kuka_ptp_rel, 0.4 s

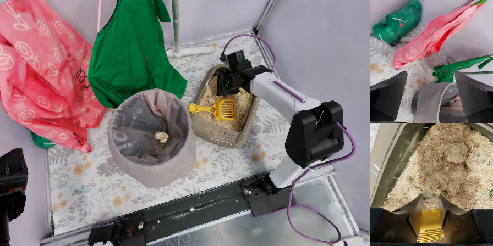R joints 4 113 80 -32 -6 11, 430 -252 61, 42 13 -90, -5 -99 -16, 27. L joints -5 49 82 -52 -24 -48, 241 334 415, 89 35 -30, 46 -65 61, 87. Camera 144 -1 767, 26 -7 -96, -27 -96 0

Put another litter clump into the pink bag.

R: PTP_REL {A1 2.53, A2 -3.95, A3 3.28, A4 -5.30, A5 -1.52, A6 -3.09}
R: GRIP(20.8)
